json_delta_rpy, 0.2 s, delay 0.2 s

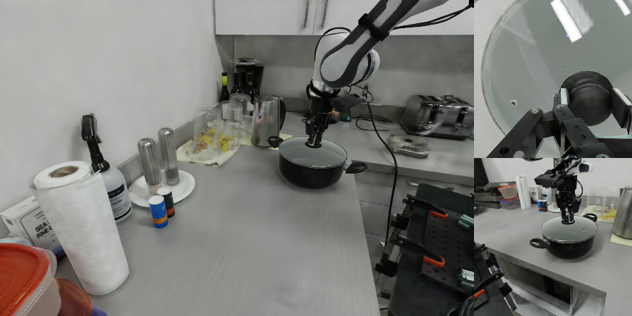R 523 -125 151, 0 -1 -100, 15 99 -1, 45. Camera 254 646 492, 56 -68 -48, -77 -64 1

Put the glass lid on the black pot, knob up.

{"arm": {"position": {"x": -0.2, "y": -0.1, "z": 0.0}, "grip": 0.06}}
